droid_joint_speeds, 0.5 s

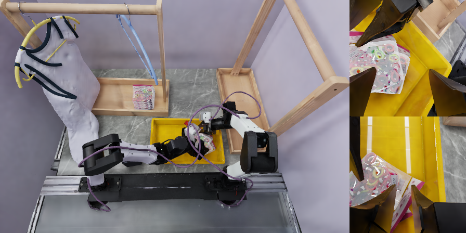R joints -3 88 46 -41 -60 -90, 262 -187 74, 9 87 -49, 99 -3 13, 25. L joints -74 108 55 33 -12 -31, 169 -182 97, 47 -82 -33, -70 -58 41, 84. Camera -123 -39 936, 47 -2 -88, -1 -100 1

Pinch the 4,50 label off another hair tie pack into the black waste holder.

[-0.01, 0.00, 0.00, 0.00, -0.01, 0.02, 0.70, 0.00, 0.00, 0.00, 0.01, 0.00, 0.00, 0.02]
